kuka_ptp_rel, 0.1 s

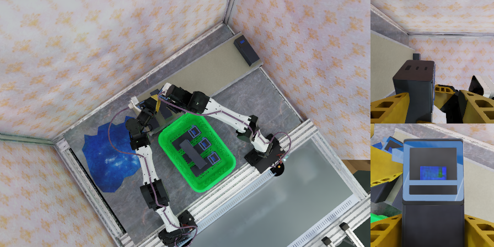R joints 24 123 130 -69 4 7, 476 -107 208, 45 13 -88, 27 -96 0, 55. L joints -18 134 105 26 53 -88, 530 -47 223, 27 -96 -5, 3 -4 100, 53. Camera 241 35 1424, 10 -9 -99, -66 -75 0

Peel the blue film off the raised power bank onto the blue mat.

R: GRIP(13.3)
L: PTP_REL {A1 -0.01, A2 -0.11, A3 -0.15, A4 0.02, A5 -0.01, A6 0.00}
L: GRIP(52.4)
